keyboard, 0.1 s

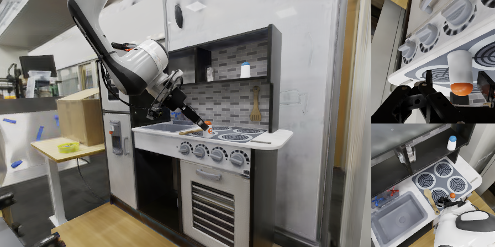R 63 105 631, 71 70 -1, -1 2 100, 62. Camera 146, 0 15 99, 100 3 0

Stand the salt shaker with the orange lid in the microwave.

> x1
